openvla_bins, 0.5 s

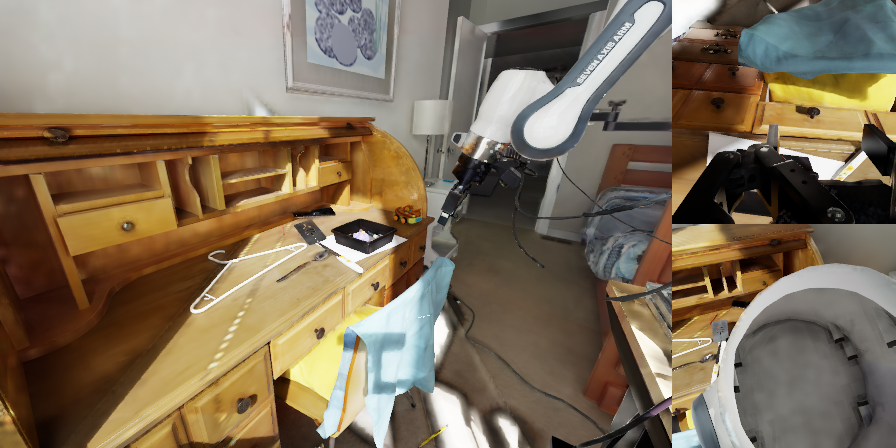R 287 -17 716, -22 81 55, -58 34 -74, 64. Camera 404, -2 -94 -35

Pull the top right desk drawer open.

137 145 174 129 128 139 194
